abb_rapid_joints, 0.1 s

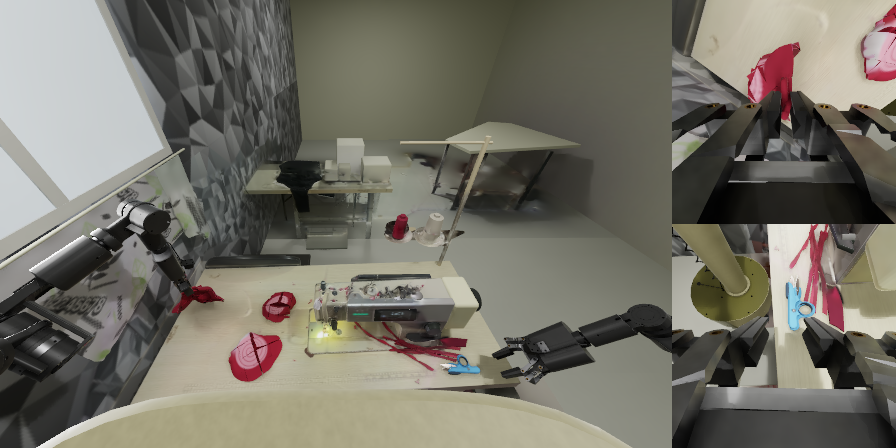R joints -89 26 83 -71 100 86 -107, 394 -500 96, 3 57 -82, 100 -5 0, 39. L joints -135 -62 129 -77 -42 98 24, 592 508 199, 7 4 -100, -76 -65 -8, 9. Torso joints 271. Base. Camera 112 -1 844, 80 0 -61, 0 -100 0
T_ROB_R: MoveAbsJ [-88.8,26.4,83.1,-71.2,100.4,85.7,-106.6], vmax, fine, tool0;
T_ROB_R: g_MoveTo 38.6;
T_ROB_L: MoveAbsJ [-134.7,-61.9,129.4,-76.6,-41.8,97.8,24.0], vmax, fine, tool0;
T_ROB_L: g_MoveTo 9.3;
Set_torso [271.2];
Set_base [0.0,0.0,0.0];

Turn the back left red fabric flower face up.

T_ROB_R: g_MoveTo 38.2;
T_ROB_L: MoveAbsJ [-139.6,-64.8,126.6,-70.5,-41.9,101.9,12.2], vmax, fine, tool0;
T_ROB_L: g_MoveTo 7.5;
